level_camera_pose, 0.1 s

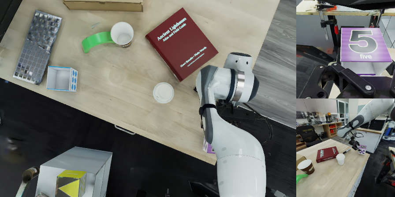R 273 953 -121, -8 51 -86, -99 5 13, 81. Camera 1026, 0 100 4, 100 0 0
R568738220492551414401505513081

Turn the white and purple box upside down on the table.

R565742222489553416401500514081
